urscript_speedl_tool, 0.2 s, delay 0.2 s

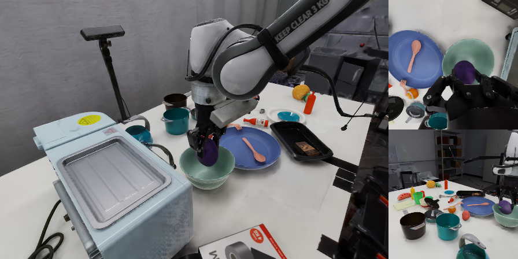R 34 384 484, 1 100 -1, -75 0 -66, 60. Camera 492, -1 54 84, 100 2 0

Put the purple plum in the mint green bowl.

speedl(in_tool([0.001, 0.002, 0.042, 0.00, 0.00, 0.00]), a=5)
rq_move(197)
